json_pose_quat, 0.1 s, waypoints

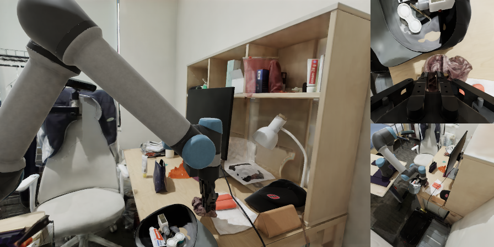R 612 -47 86, 0 0 -100, 34 94 0, 14. Camera 223 -483 451, 55 83 -14, 84 -55 3
{"arm": {"position": [0.612, -0.047, 0.086], "rotation": [0.000, 0.172, 0.985, 0.001], "gripper": 0.014}}

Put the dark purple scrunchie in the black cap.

{"arm": {"position": [0.613, -0.048, 0.100], "rotation": [0.002, 0.179, 0.984, 0.001], "gripper": 0.000}}
